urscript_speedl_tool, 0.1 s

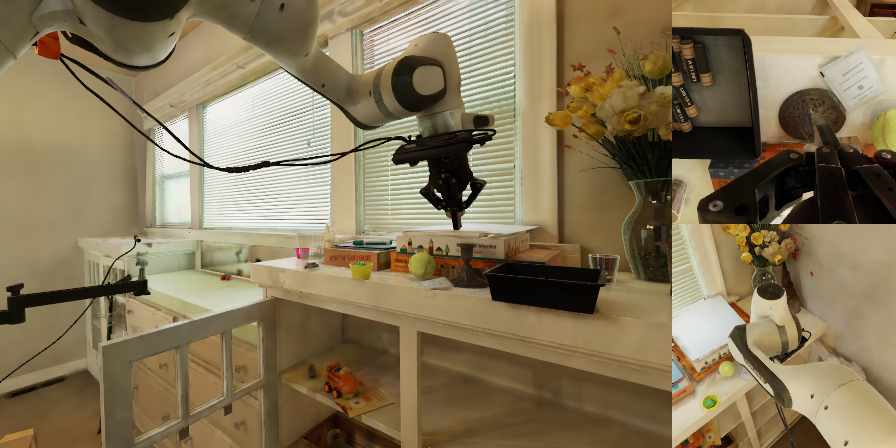R 244 25 661, 21 96 20, -76 3 65, 0. Camera 164, 0 3 100, 100 2 0

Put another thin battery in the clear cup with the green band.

speedl(in_tool([0.031, -0.265, 0.016, -0.01, -0.11, -0.03]), a=5)
rq_move(255)
